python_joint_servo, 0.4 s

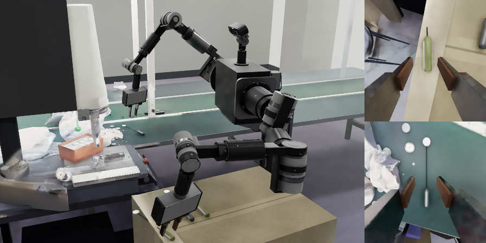R joints 37 93 -76 -85 145 44 99, 584 -422 112, 12 -23 -97, -89 -46 0, 35. L joints -19 17 17 -72 -114 85 67, 576 768 126, 15 -33 -93, -90 -43 0, 40. Torso joints 493. Base. Camera 748 1786 865, -19 -92 -34, -98 21 0
right.servo_j([0.650, 1.627, -1.321, -1.481, 2.523, 0.772, 1.734])
right.gripper.move(0.035)
left.servo_j([-0.339, 0.297, 0.296, -1.259, -1.993, 1.480, 1.164])
left.gripper.move(0.040)
torso.move(0.493)
base.move(0.000, 0.000, 0.000)

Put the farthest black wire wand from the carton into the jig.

right.gripper.move(0.036)
left.servo_j([-0.330, 0.290, 0.297, -1.293, -1.980, 1.456, 1.138])
